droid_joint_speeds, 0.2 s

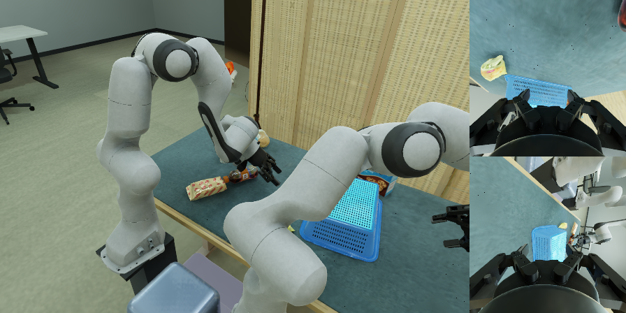R joints -15 46 -45 -81 46 63 59, 441 -549 205, -17 77 -62, -13 61 78, 85. L joints -8 15 -13 -138 -103 149 -88, 490 -1 101, 29 -68 -68, 89 45 -7, 85. Camera -369 -435 856, 65 50 -57, 61 -79 1

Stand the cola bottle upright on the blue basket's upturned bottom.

[-0.04, -0.19, -0.12, -0.15, -0.23, -0.03, -0.16, 0.00, -0.07, -0.22, 0.07, -0.18, 0.13, 0.30, 1.35, 0.00]
